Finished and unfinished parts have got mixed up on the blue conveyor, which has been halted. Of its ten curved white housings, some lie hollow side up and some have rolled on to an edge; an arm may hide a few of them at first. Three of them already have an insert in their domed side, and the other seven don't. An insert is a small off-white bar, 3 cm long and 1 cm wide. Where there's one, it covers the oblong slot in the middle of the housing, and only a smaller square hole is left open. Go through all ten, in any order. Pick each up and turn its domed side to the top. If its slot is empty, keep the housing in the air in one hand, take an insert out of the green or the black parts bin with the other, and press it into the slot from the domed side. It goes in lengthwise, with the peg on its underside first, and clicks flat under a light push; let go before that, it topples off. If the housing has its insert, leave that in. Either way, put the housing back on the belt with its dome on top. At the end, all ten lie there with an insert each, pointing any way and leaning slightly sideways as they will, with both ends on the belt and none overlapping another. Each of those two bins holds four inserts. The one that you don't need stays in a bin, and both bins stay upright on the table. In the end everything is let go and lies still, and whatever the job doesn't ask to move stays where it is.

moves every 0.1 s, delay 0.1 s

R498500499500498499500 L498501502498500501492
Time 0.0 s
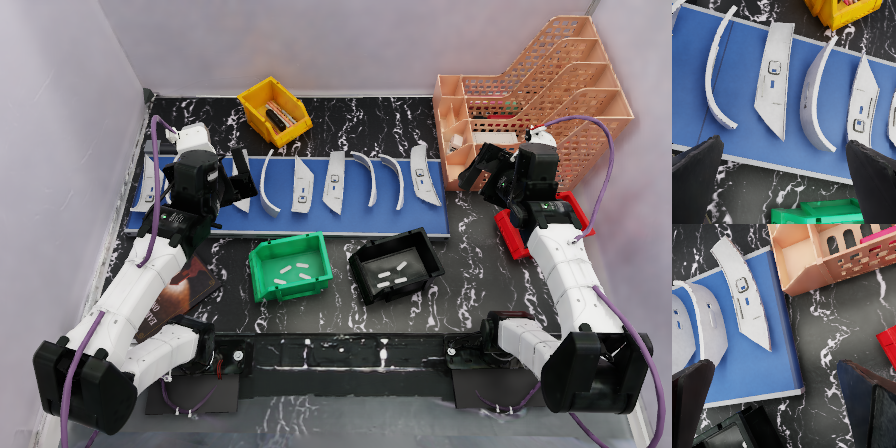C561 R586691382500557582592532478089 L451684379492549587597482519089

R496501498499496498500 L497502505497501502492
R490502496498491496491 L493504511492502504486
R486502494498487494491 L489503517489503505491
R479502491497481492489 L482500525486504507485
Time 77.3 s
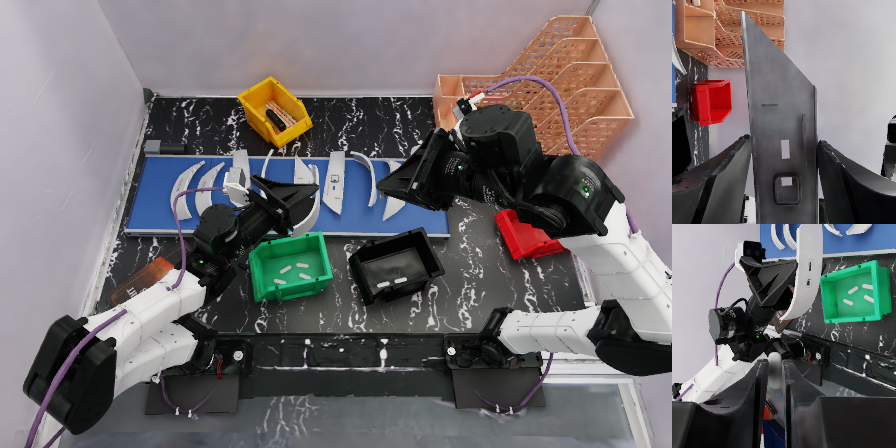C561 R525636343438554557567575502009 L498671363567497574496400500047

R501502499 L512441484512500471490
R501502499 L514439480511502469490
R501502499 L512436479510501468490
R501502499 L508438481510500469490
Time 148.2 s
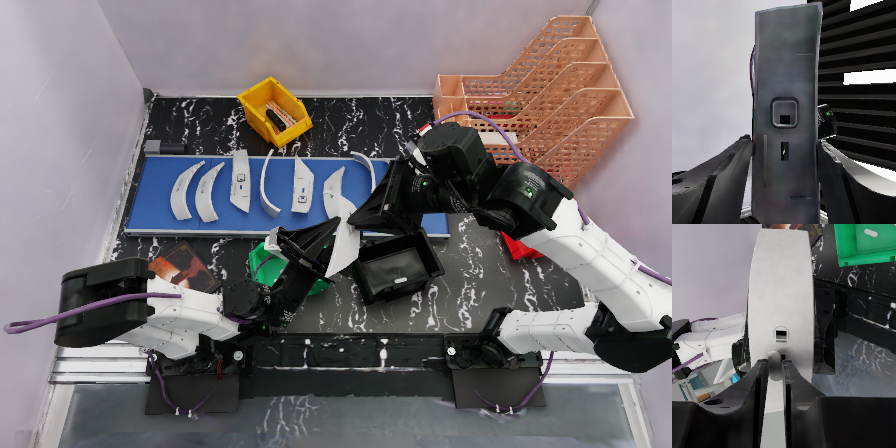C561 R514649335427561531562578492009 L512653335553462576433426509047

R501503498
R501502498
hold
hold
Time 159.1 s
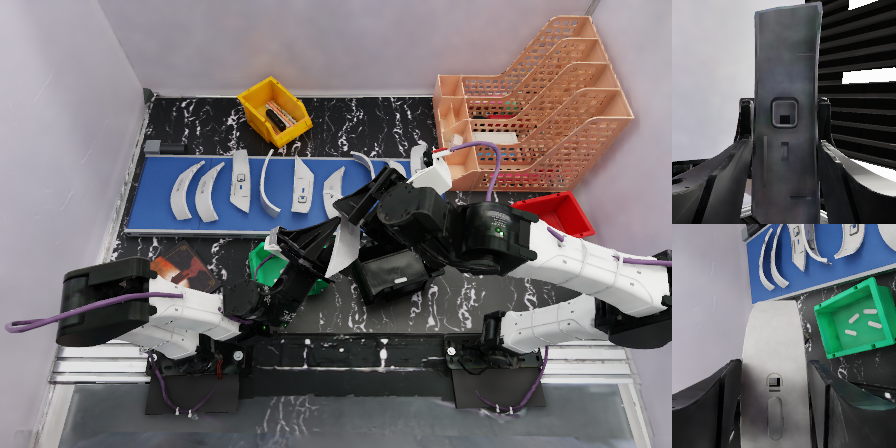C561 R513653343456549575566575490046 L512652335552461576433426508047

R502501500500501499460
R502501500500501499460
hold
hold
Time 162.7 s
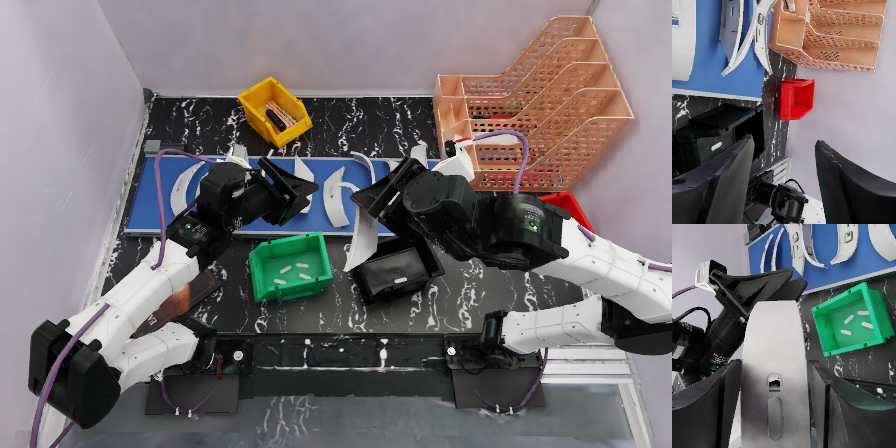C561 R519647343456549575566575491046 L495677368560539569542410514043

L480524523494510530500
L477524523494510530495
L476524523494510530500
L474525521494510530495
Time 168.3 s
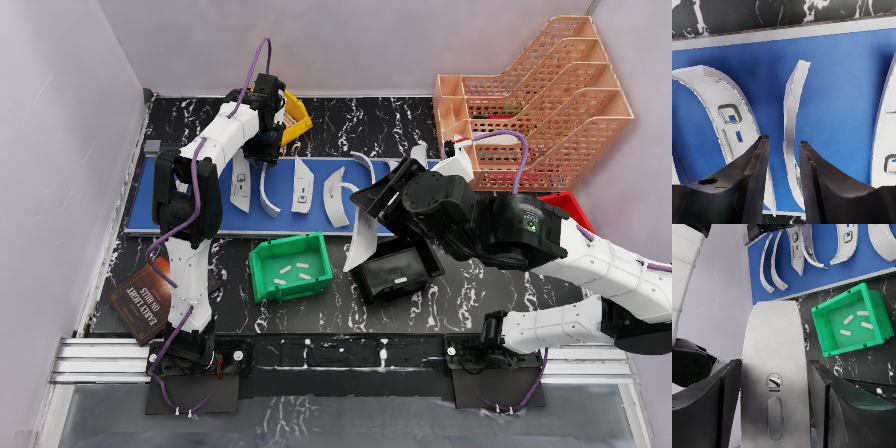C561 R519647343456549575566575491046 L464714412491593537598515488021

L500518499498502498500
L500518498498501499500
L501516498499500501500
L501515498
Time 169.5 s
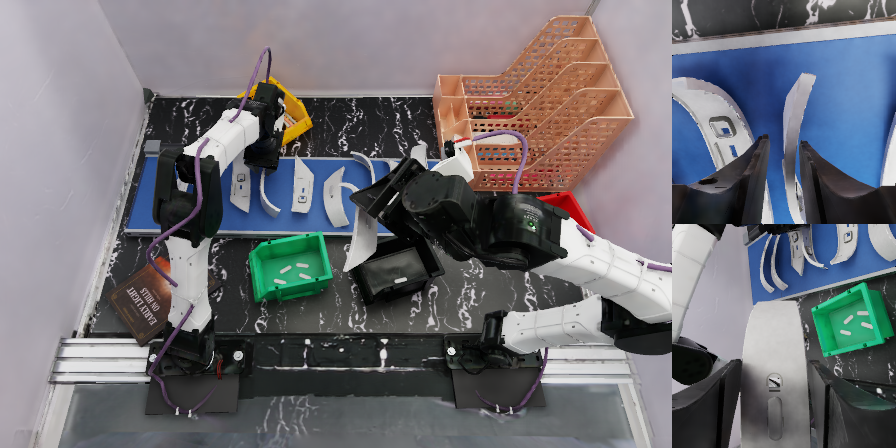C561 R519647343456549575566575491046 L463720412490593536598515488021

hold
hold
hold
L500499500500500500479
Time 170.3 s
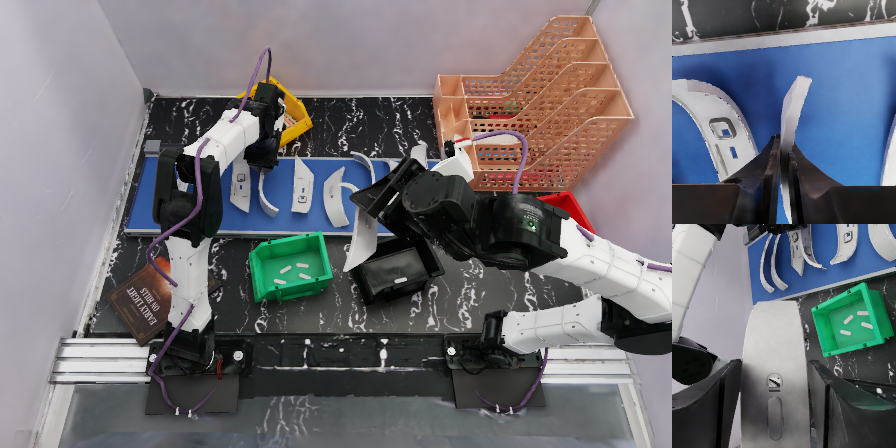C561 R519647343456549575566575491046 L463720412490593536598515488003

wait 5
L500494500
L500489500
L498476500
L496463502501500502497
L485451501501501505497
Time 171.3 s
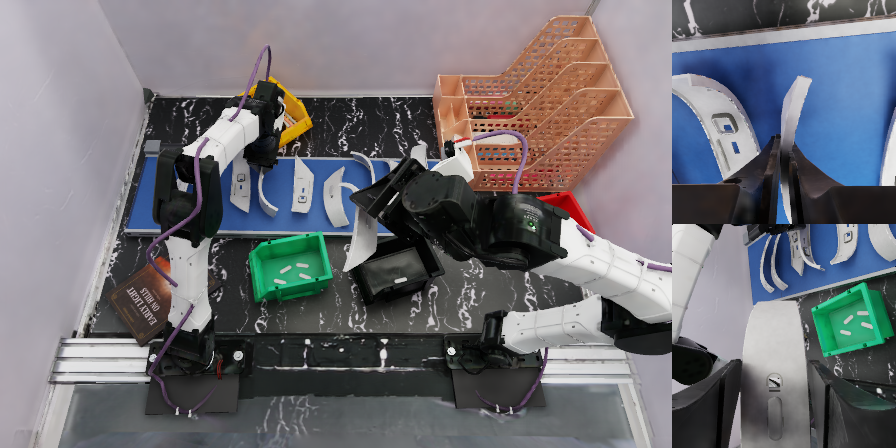C561 R519647343456549575566575491046 L463717412490593536598515488003

L473446496500501509497
L458451489497502513497
L445455485496503517497
L438465484496503518497
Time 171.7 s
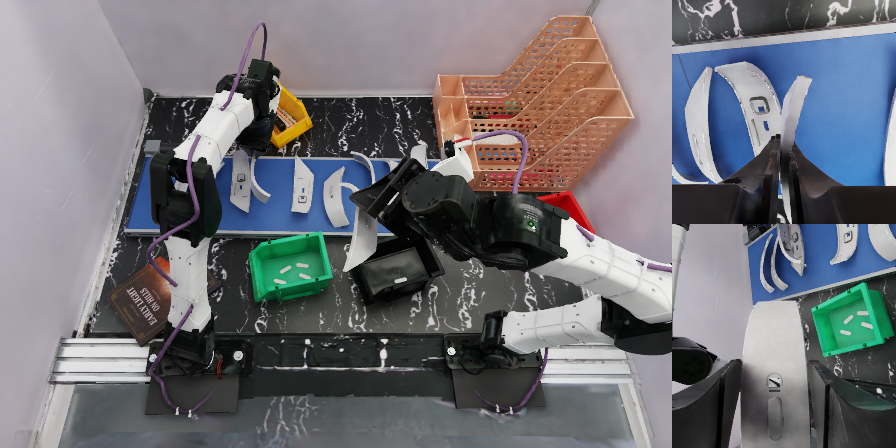C561 R519647343456549575566575491046 L458705414485592537597522487003

L439471485497505518497
L455473489499505514497
L457478491500505515497
L455483493500505516497
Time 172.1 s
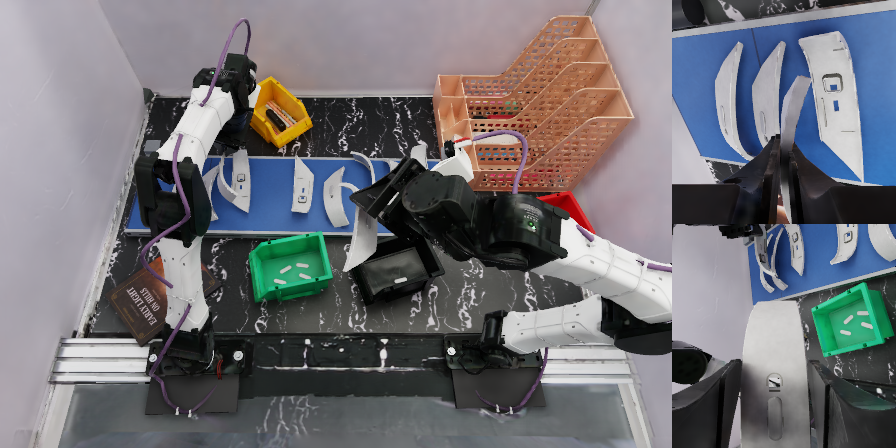C561 R519647343456549575566575491046 L444701411473590534593534484003

L450488493500504518497
L444485496501503518497
L443481499503503519497
L445478501504504519497
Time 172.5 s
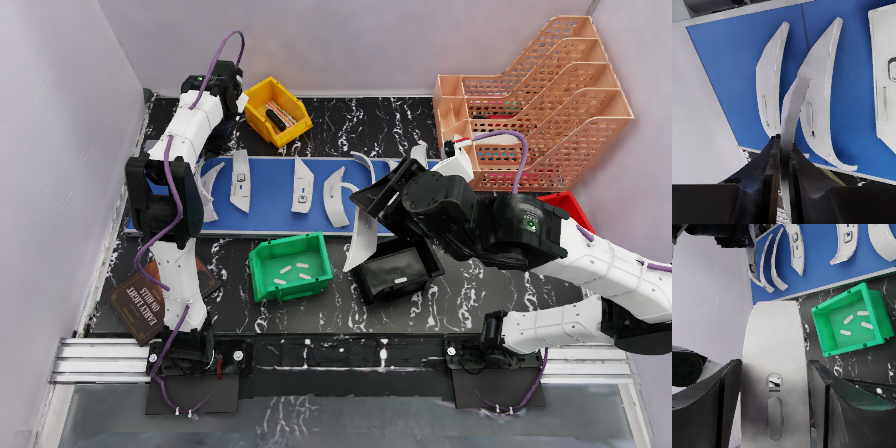C561 R519647343456549575566575491046 L430701409460587530585547478003

L447479502504504519497
L450480503504503518497
L451481503504502518497
L452482501503501518497
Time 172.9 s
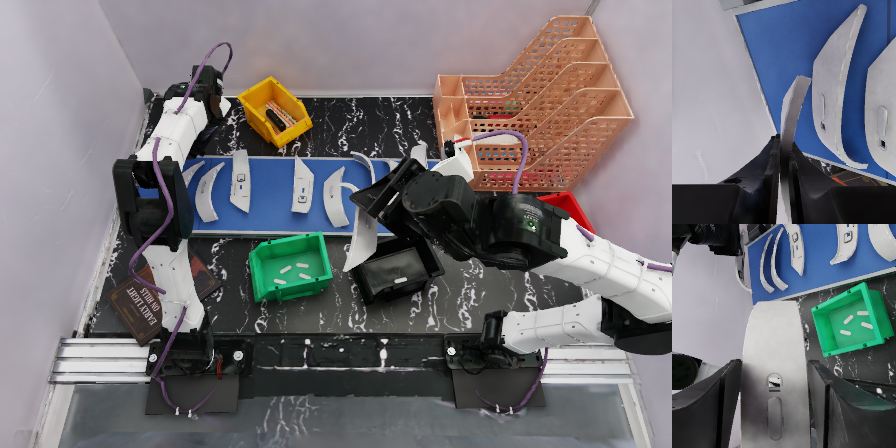C561 R519647343456549575566575491046 L416701409448580530576559475003

L452489501503500518497
L452494503504500517497
L458497504505500515497
L463504504505500513497
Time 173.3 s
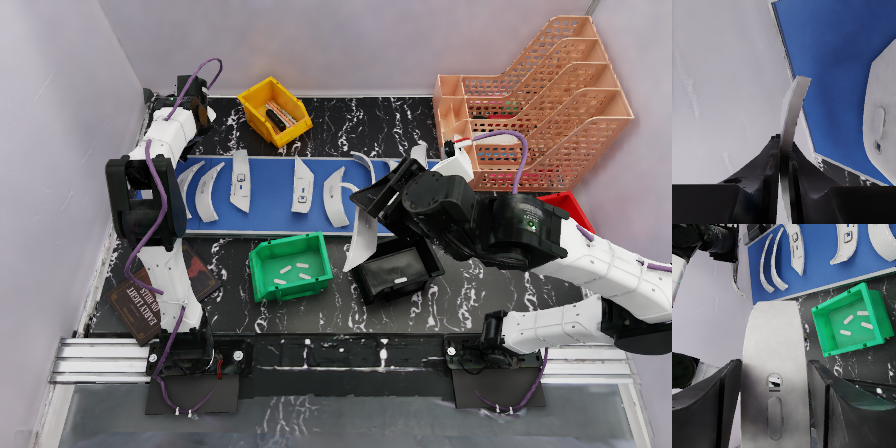C561 R519647343456549575566575491046 L403704408438573529567569472003

L469511506504499512497
L478507506504500509497
L484513506502499507497
L489520505499499505497
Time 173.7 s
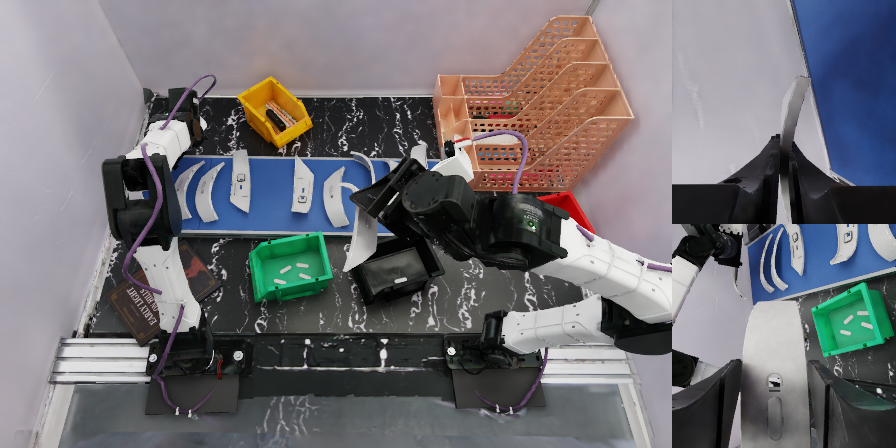C561 R519647343456549575566575491046 L396708408432567530562574473003

L491522503498499503497
L493524500496499502497
L493520499497499502497
L493516499498499502497
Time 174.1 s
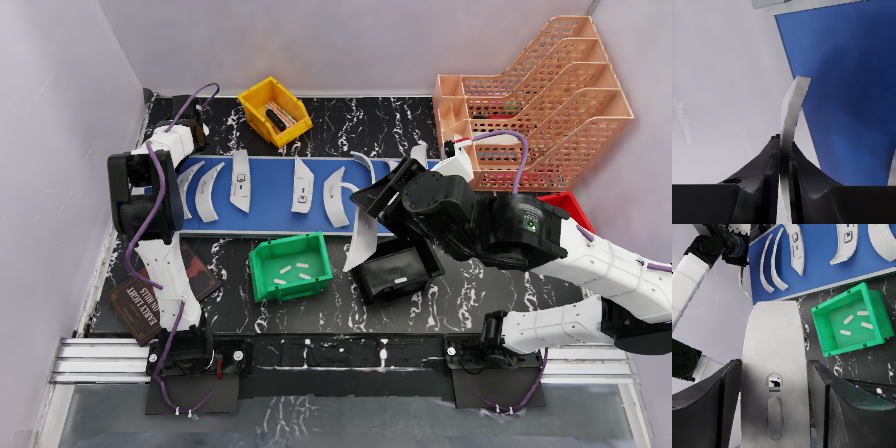C561 R519647343456549575566575491046 L395715410431566528560575471003

L493515499498499502497
L493513498497499502497
L494509498
L494506497
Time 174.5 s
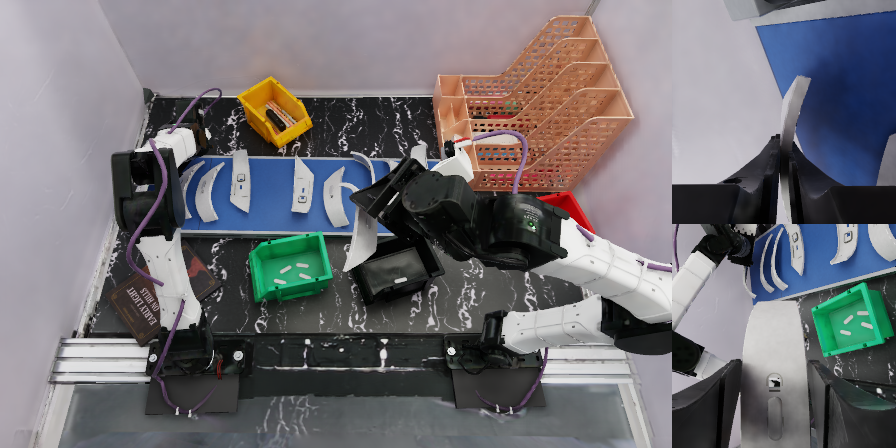C561 R519647343456549575566575491046 L395720410431567527560574469003

L494503497
L494501498
L494502497
L496503498500499501497
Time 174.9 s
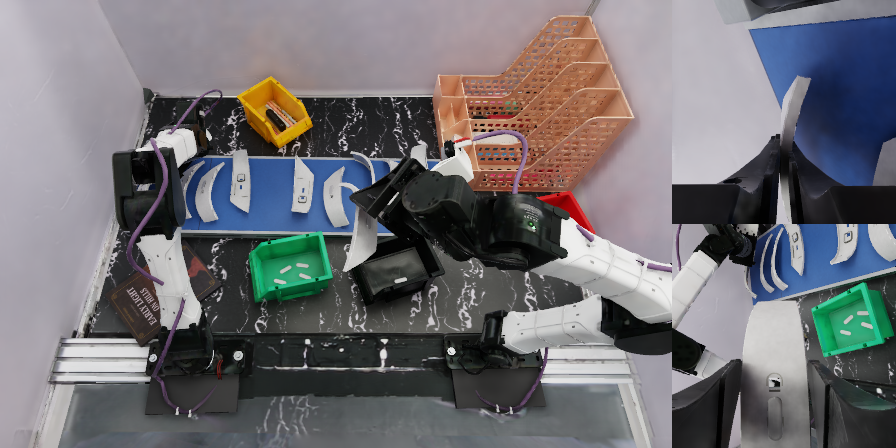C561 R519647343456549575566575491046 L395720411431567527560574469003

L499504499500499499497
L501505500501500498497
L502506500
L502506500501500498514
L502505500501500498514
L502506500501500498513
L502506500
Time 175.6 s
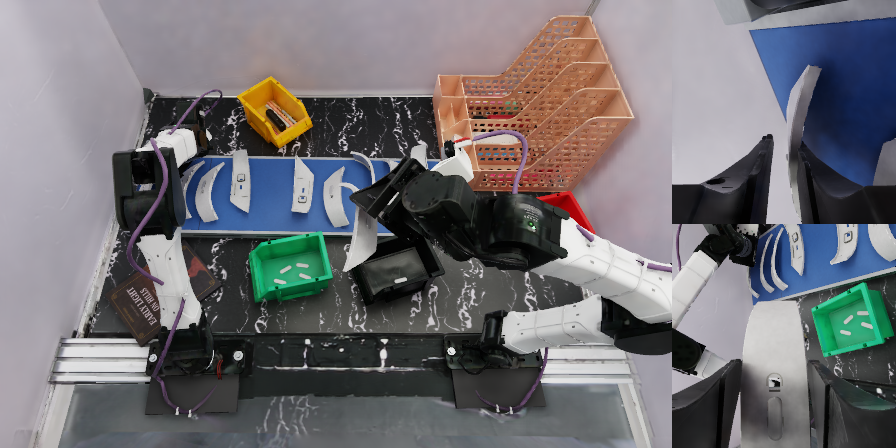C561 R519647343456549575566575491046 L395721411431567527560574469016

L502506500
L501505500
L501504500
L500502501
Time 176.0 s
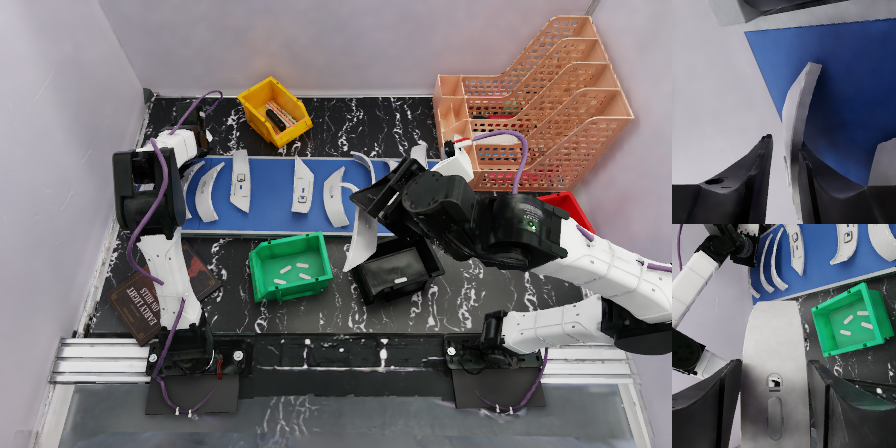C561 R519647343456549575566575491046 L395721411432568527561573469016

hold
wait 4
L503497500500499501500
L507495500501498502500
L513490500501498502500
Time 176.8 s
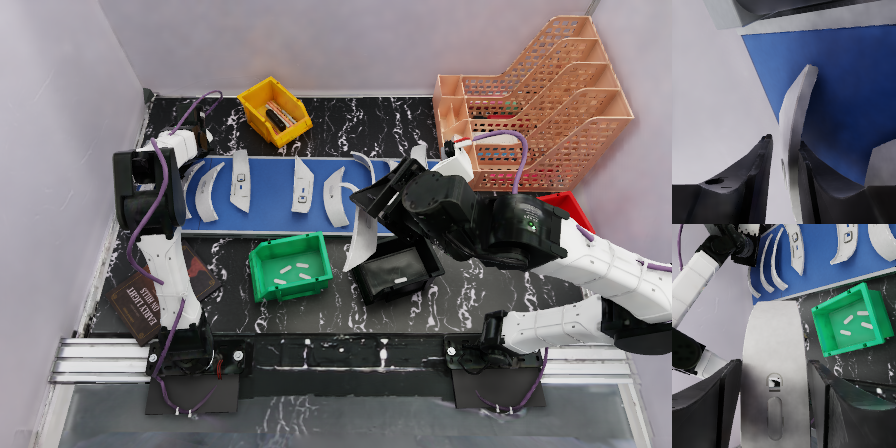C561 R519647343456549575566575491046 L396722411432568528561573470016

L517485499500498503500
L521474499500499503500
L521462500502499502500
L525453499506500496505
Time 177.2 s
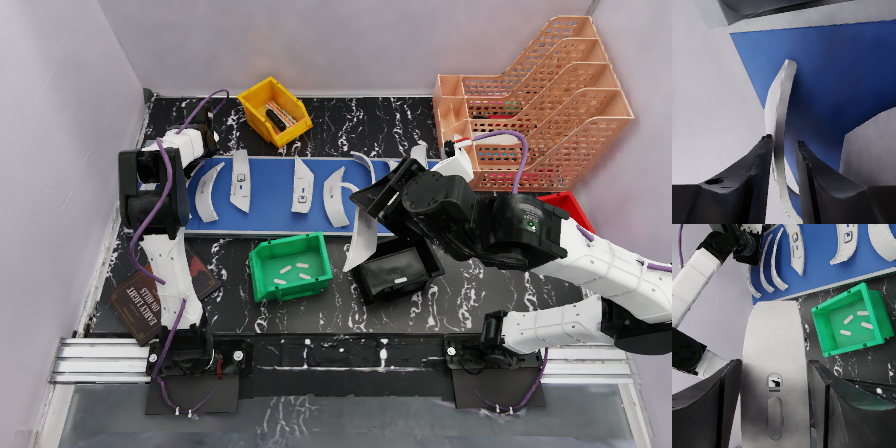C561 R519647343456549575566575491046 L401722411433569527562572470016

L528446496509501489505
L528438489513500486510
L527434486517499485507
L531445485519498483510
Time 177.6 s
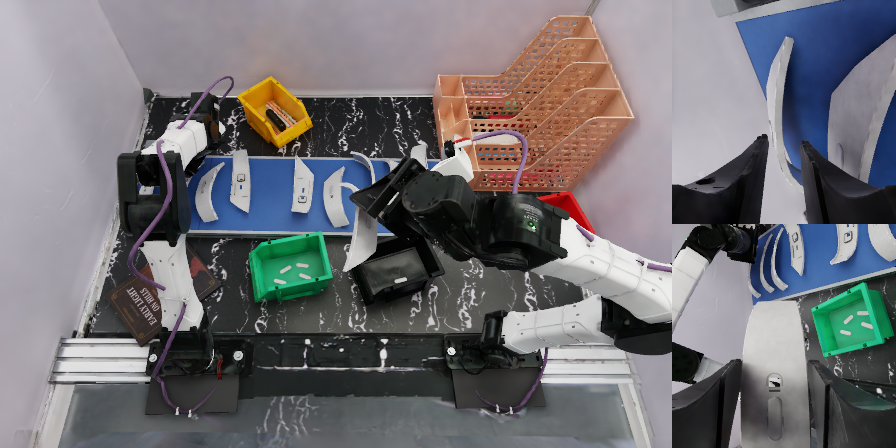C561 R519647343456549575566575491046 L408713409439573531568568473025

L537462483519498481506
L542484482517499478510
L545497483516499477506
L545498488518498476510
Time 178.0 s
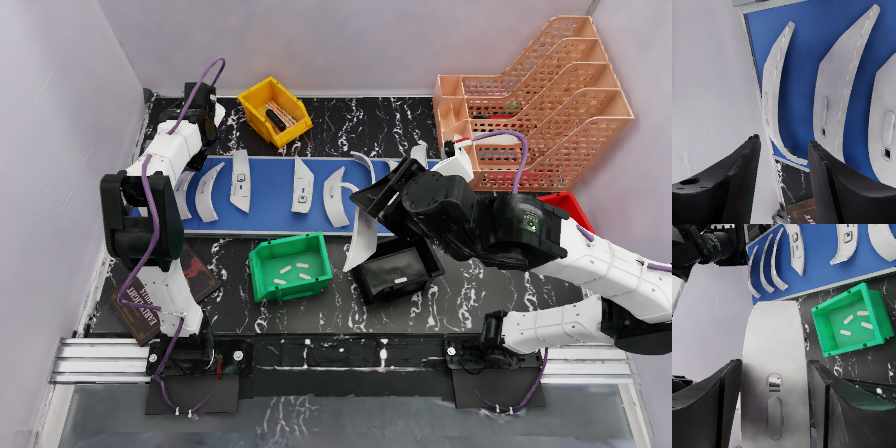C561 R519647343456549575566575491046 L415702405449575542578561486034

L545493493521497475506
L546486495523497474510
L546482496523497474506
L546480496523497474510
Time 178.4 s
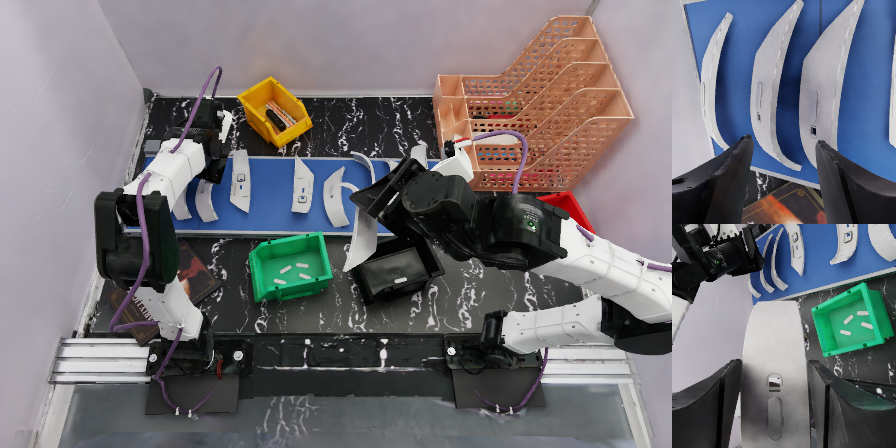C561 R519647343456549575566575491046 L429706399466579551591542496047

L544481497522498475506
L533483500518499480500
L530485502516499482506
L527486505515499483506
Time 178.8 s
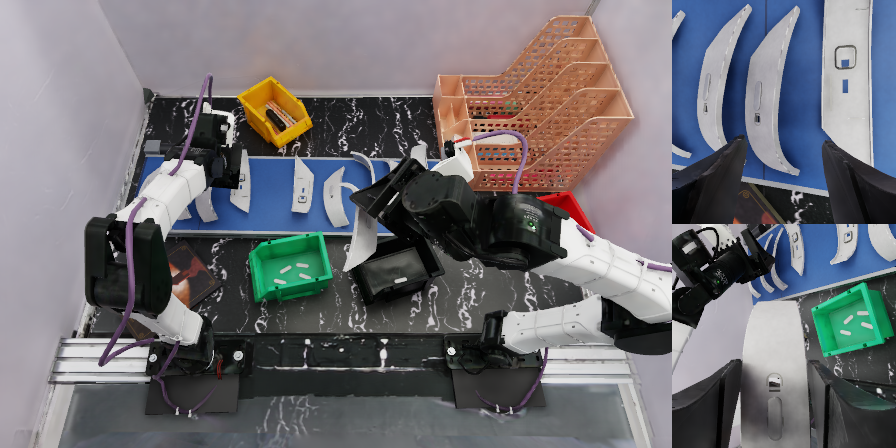C561 R519647343456549575566575491046 L439705395480576562597522503055

L527488503515499484505
L521487503512500488500
L518486506512501490500
L515487508511501492500
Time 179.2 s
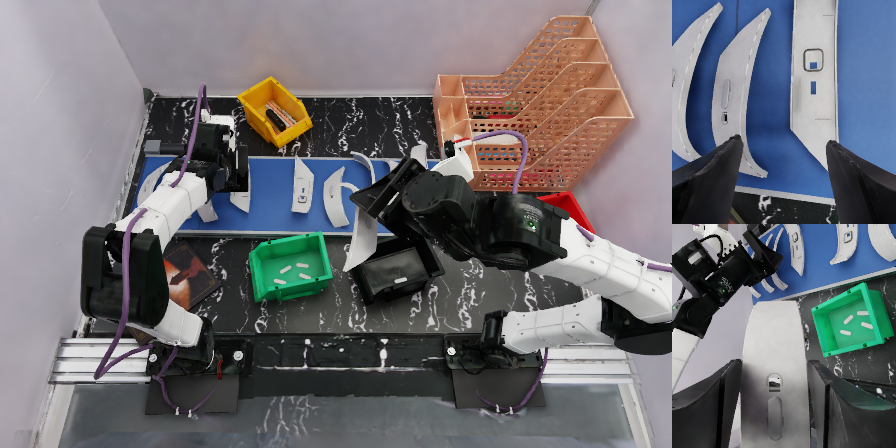C561 R519647343456549575566575491046 L445706395488573567599510507060

L514490507510501493500
L513491506509501493500
L511491508509501494500
L509491508508501496500
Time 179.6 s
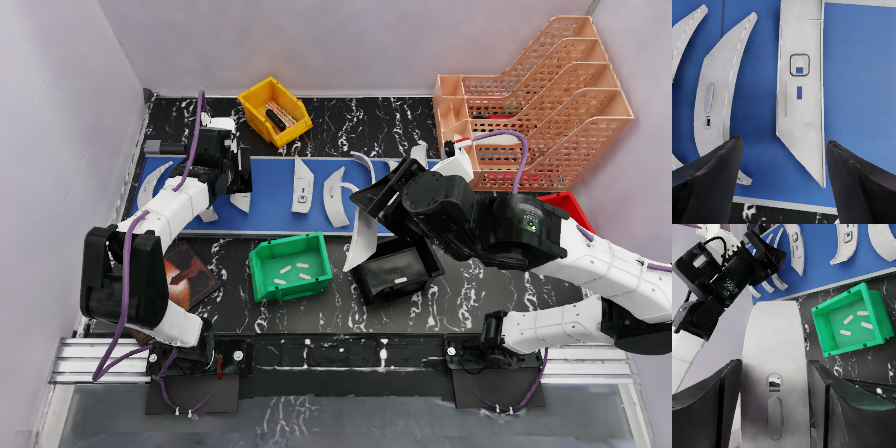C561 R519647343456549575566575491046 L447708395491571569600504509060

L508491508508502497500
L507490507507502498500
L506490506506502498500
L505489505505502499500
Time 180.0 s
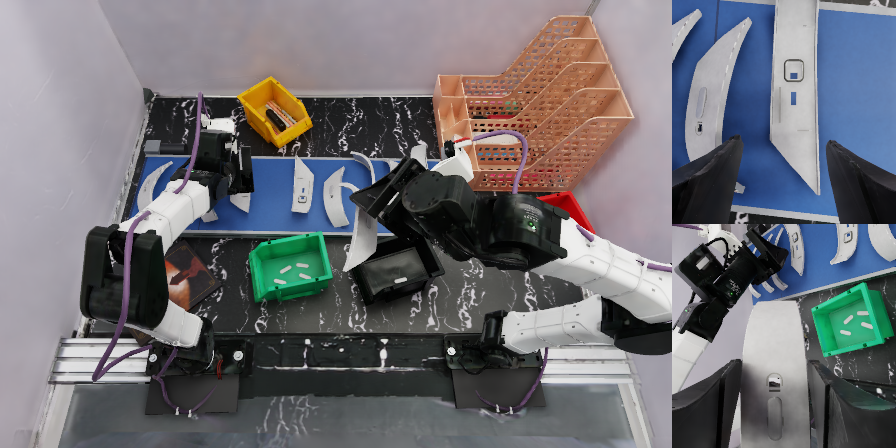C561 R519647343456549575566575491046 L448709396492570571600502509060

L505489505504502499500
L505490504504502499500
L505490504504502499500
L504490504504502499500
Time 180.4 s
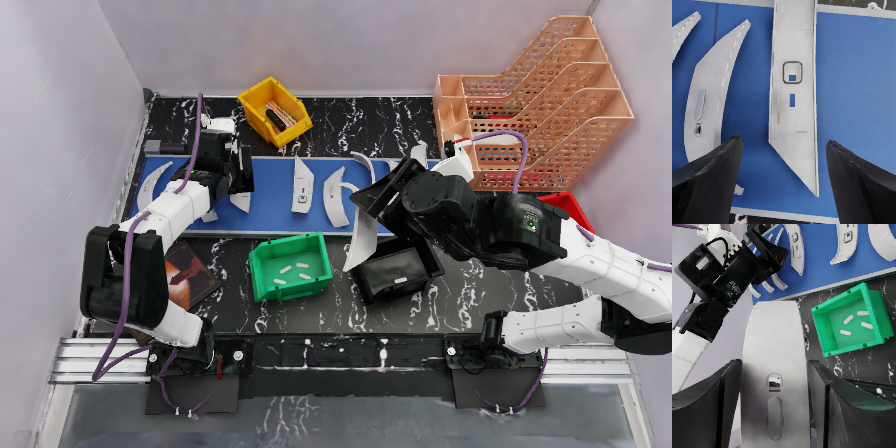C561 R519647343456549575566575491046 L448709396492569572600502509060

L503491503503501499500
L502492502
L501493501
L500494501
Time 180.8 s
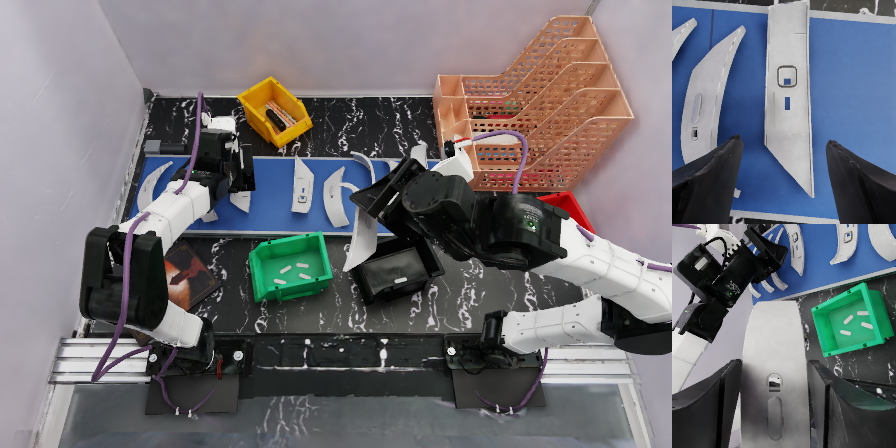C561 R519647343456549575566575491046 L449708397494568573600500508060

L500496501
L499498501
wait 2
L500504504500500500505
L499509506500500500505
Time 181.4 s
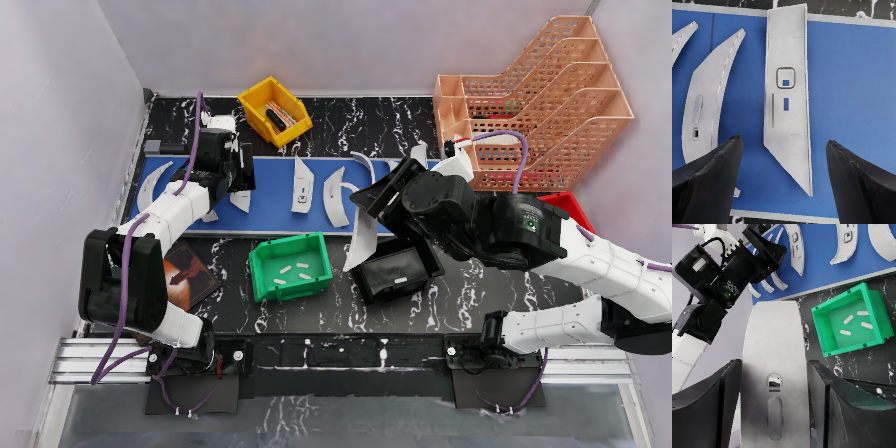C561 R519647343456549575566575491046 L449707397494567574600500508061

L499522512500500500507
L498533515
L498536512
L498538508497501501500
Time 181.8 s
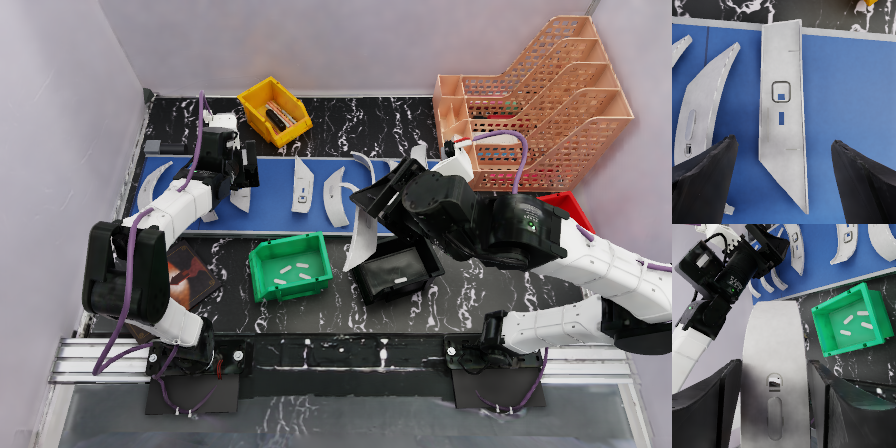C561 R519647343456549575566575491046 L450709401495565576600499507068

L497532506
L497531507
L496531504497502501500
L495529502497501501500
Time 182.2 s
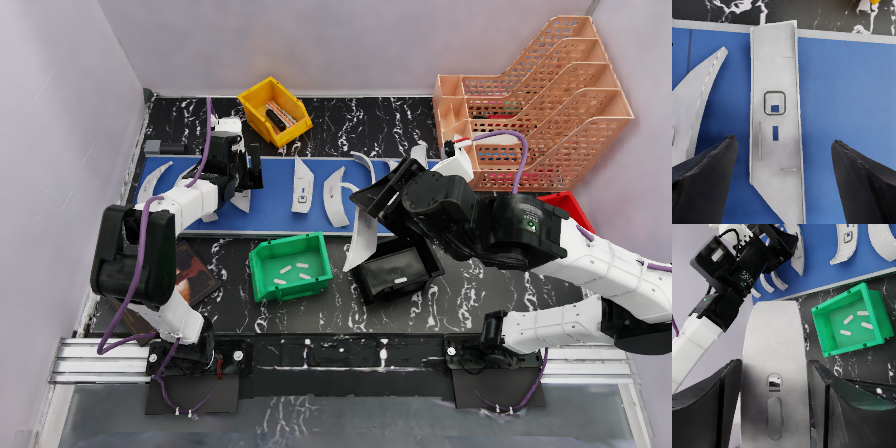C561 R519647343456549575566575491046 L451714404496565576600499507068

L495526500497501501500
L495525499497501502500
L495526498496501502500
L495525497496501502500
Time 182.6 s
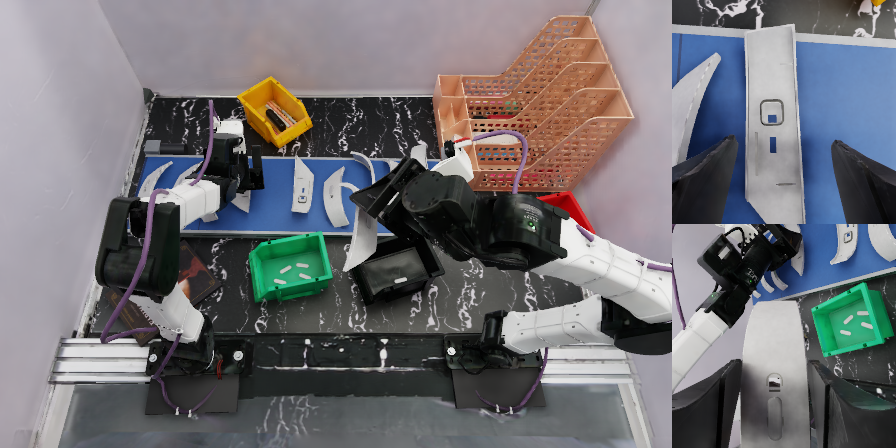C561 R519647343456549575566575491046 L451718406497564577600498506068

L494525496496499502500
L493524495496497502500
L493522494496497502500
L494521493496497502500
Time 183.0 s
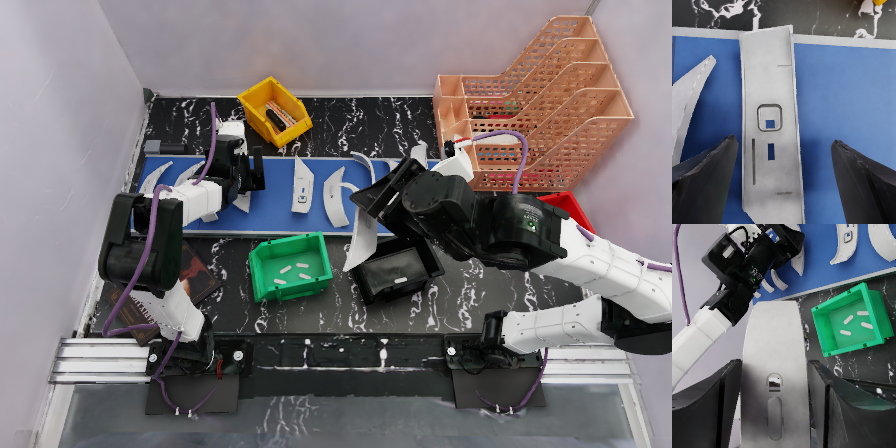C561 R519647343456549575566575491046 L451720407497564577600498505068

L494519493496498502500
L494519493495498502500
L494519493495498502500
L494519492495498502500
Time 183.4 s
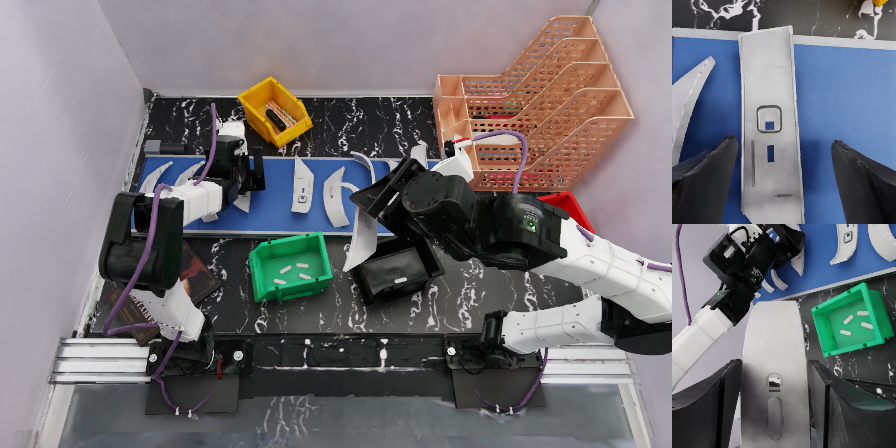C561 R519647343456549575566575491046 L451720407497564577600498505068

L494517493495498502500
L495511494497498502500
L496503498
L497501499
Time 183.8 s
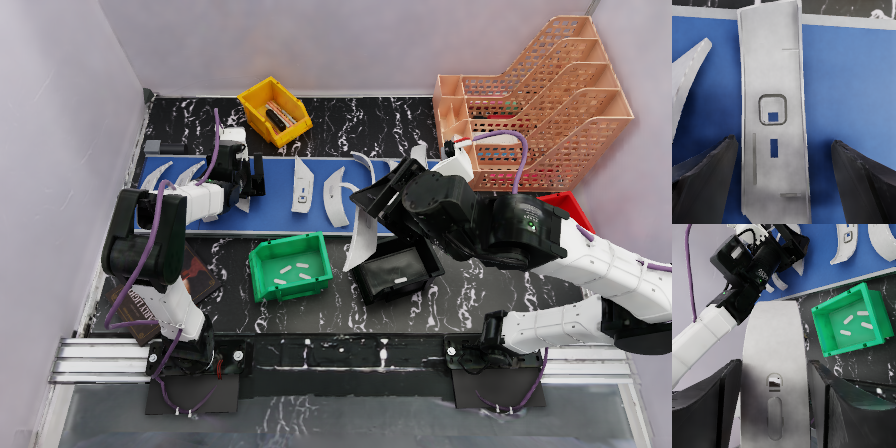C561 R519647343456549575566575491046 L451725405496566575600500506068

L498501499
hold
hold
R496502503500500499490 L499501499500500500460
R491504506501500498490 L499501499499500500460
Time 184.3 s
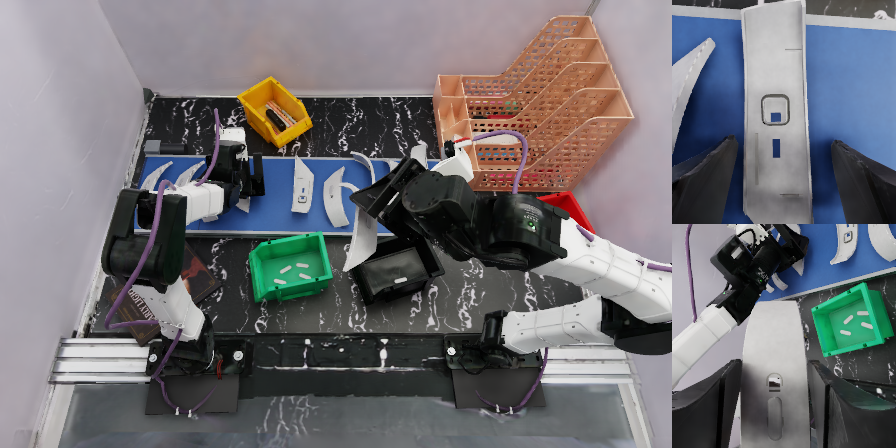C561 R519647343456549575566574491046 L450725405495566575600500507063

R481510514501500496490 L499501499499500500460
R471514520502500496490 L500501499499500500460
R475510518502500497490 L500501499499500500460
R472510519503499498490 L500501499499500500460
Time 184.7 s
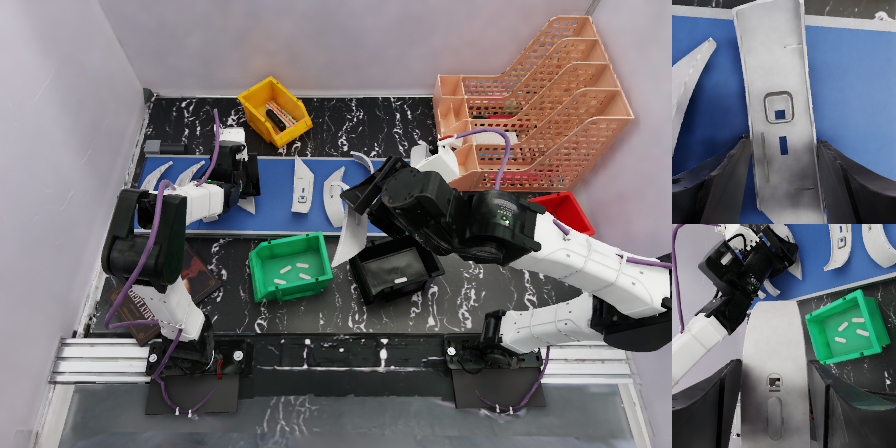C561 R515652347460551576570571489046 L450725405495566575600500507048

R471509520503499498490
R467512525503499498490
R473509519503499498490
R473505519503498499490 L500497499
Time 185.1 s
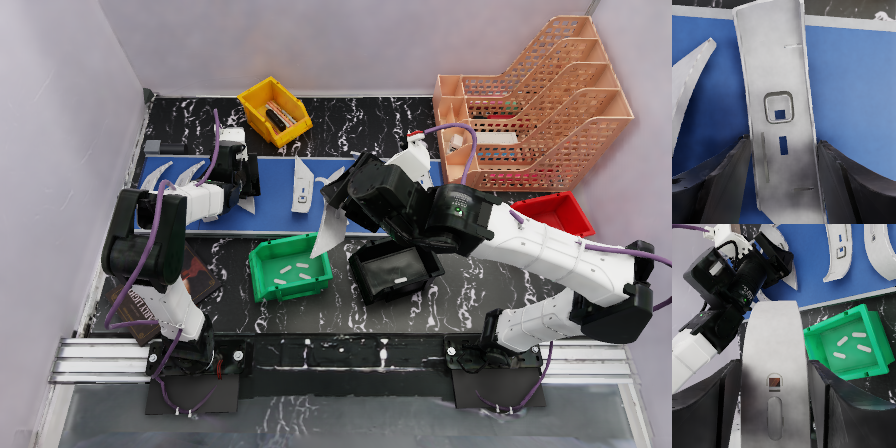C561 R508658353463552577573567489046 L450725405495566575600500507048

R472501520504498500490 L500494499
R467504525504498500490 L500490499
R473503520503498500490 L500490499
R472504519504497500490 L500481500500500499490
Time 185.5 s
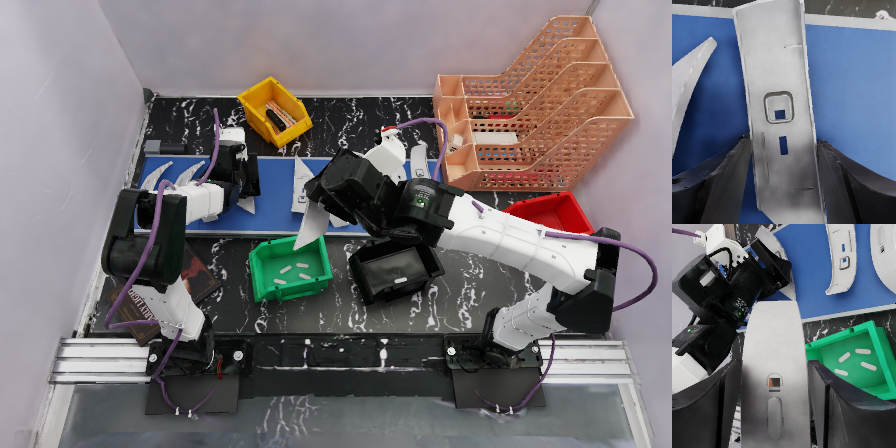C561 R500665360467553578577563489046 L450725405495567574600500507048

R471501520504497501490 L500472500501500497490
R465502525505497501490 L500463502502500496490
R471501520504498501490 L502463506504501496490
R472505520504497500490 L501455509508500493490
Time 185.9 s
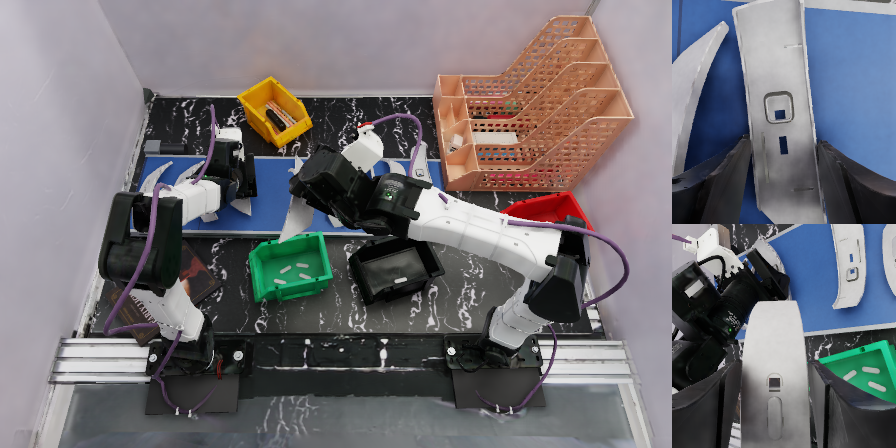C561 R494669366468553579578561490046 L448724403493571570600501508048

R471503521505497501490 L499453508509499492490
R466504526506498501490 L496448506510498490490
R473502521504498501490 L500453509510499491490
R473505521504498501490 L497454509513499489490
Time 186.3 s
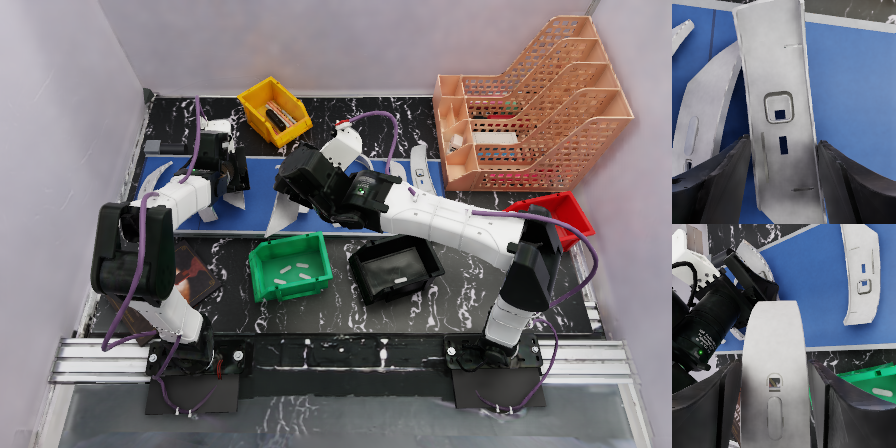C561 R485676373470552580581558493046 L445715403493569572599497512048

R473504522505498501490 L493458507514499488490
R467505527507498501490 L487457505515497486490
R474504521506498501490 L492463505513498489490
R475507522506498500490 L494466503514499490490
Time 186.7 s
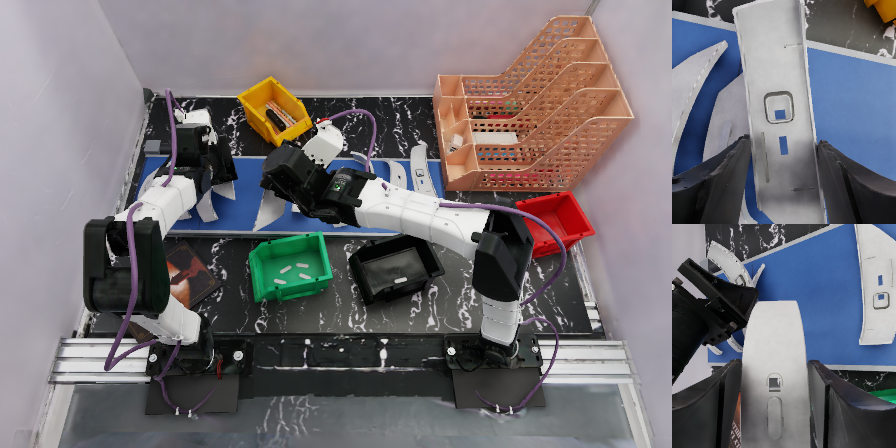C561 R478682379470551581582557495046 L439707403494564576598488518048

R475504524506498501490 L494468503515499490490
R469505530507498501490 L487466502517497490490
R475503524506499501490 L491466505516498492490
R479507525507499499490 L494463507518499491490
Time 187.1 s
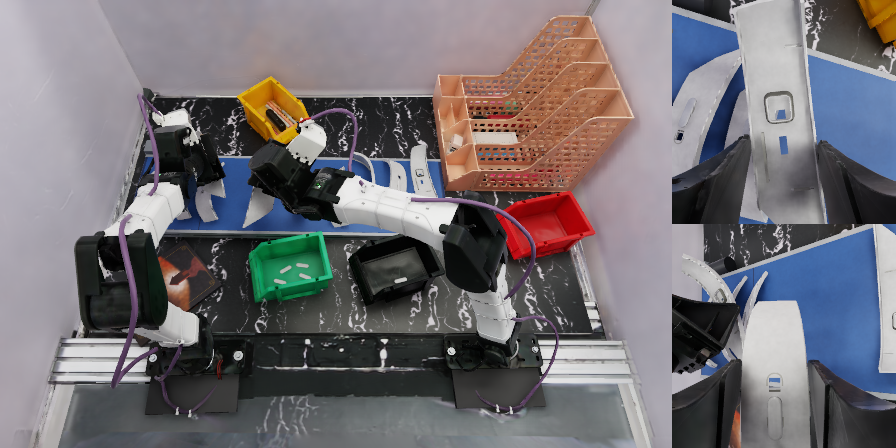C561 R471688386470549582584555497046 L433703401493560580595480523048

R481505529508500499490 L497463507518499490490
R478504537511501499490 L493463504519498488490
R483502531509501499490 L496465505517499490490
R482507528508500499490 L498464506518498489490
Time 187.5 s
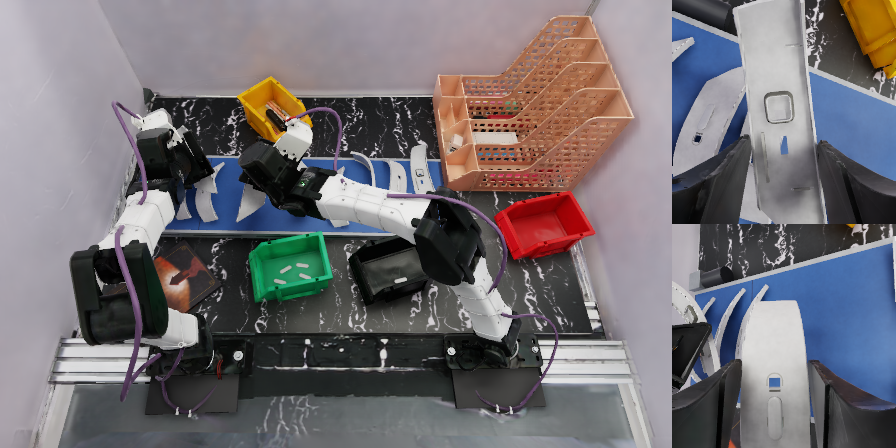C561 R465694394472546584585552500046 L428699401492553584592471527048

R479508525508499499490 L500463506519498489490
R472508528509498501490 L497463505520497488490
R474517528508498500490 L496460504522495486490
R477524526507499499490 L496457505524494485490
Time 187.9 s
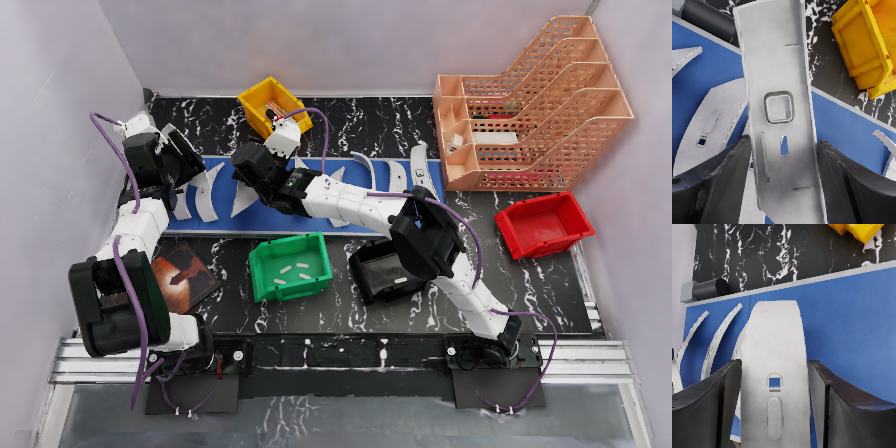C561 R460701401472543586587550503046 L425695400491546588586459530048

R483517520506499500490 L500460506522496487490
R487516515505499500490 L501458506523495487490
R490517511504499500490 L502456506525494486490
R491515509504499501490 L503456505526492484490
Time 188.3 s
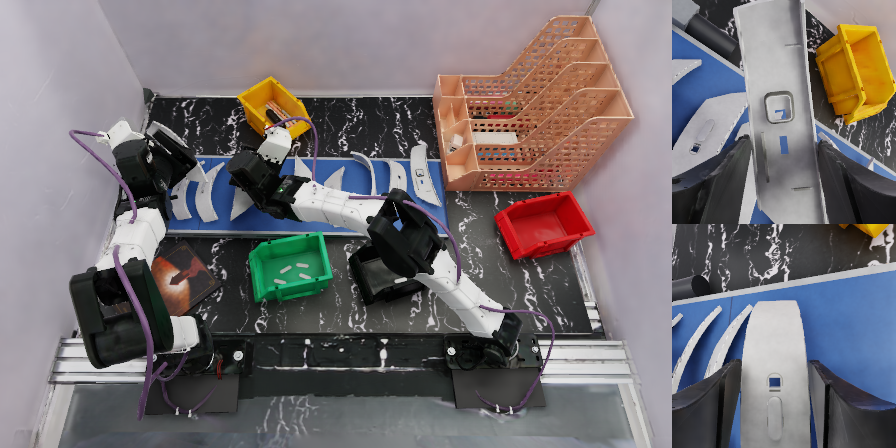C561 R456713406473542587589546505046 L422691400487536592577445532048

R492518507503500501490 L502454504528490483490
R494514506 L502451504529488483490
R495509505502500501490 L503451503529487483490
R495502504 L504449502530487483490
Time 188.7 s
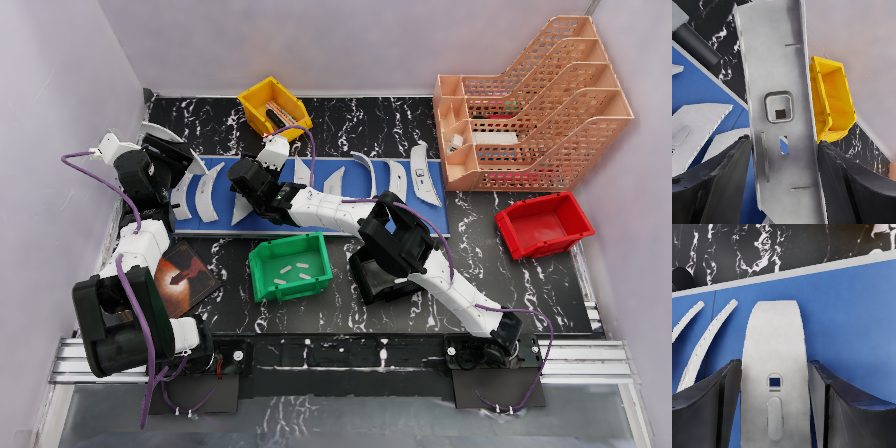C561 R455721407473542587589545506046 L422687400481524595563428531048

R496499503 L505449501530487483490
R496499503 L503450499530486483490
R497499503 L501450497530486483490
R492500499501498502490 L499450496531486482490
